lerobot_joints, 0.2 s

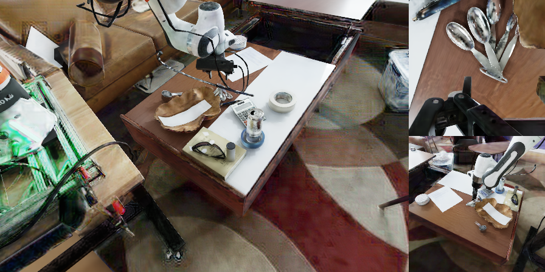R joints -15 79 19 -77 -31 162 -21, 689 46 97, 15 11 -98, -58 81 0, 73. Camera 153 -603 725, 33 53 -78, 77 -63 -11
{"j1.pos": -15.1, "j2.pos": 79.5, "j3.pos": 18.9, "j4.pos": -77.0, "j5.pos": -30.6, "j6.pos": 161.7, "j7.pos": -21.1, "grip.pos": 83}

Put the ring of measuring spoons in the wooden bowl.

{"j1.pos": -14.2, "j2.pos": 83.8, "j3.pos": 19.1, "j4.pos": -71.4, "j5.pos": -30.2, "j6.pos": 160.5, "j7.pos": -22.2, "grip.pos": 84}
